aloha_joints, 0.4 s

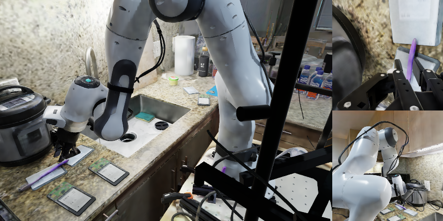R joints 39 25 -16 -135 -22 189 -38, 556 273 52, 45 17 -88, -89 9 -44, 23. Camera -89 639 577, 42 -78 -47, -88 -48 0
[0.682, 0.440, -0.280, -2.348, -0.383, 3.297, -0.663, 0.26]

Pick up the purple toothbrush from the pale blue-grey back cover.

[0.689, 0.432, -0.287, -2.370, -0.393, 3.310, -0.669, 0.25]
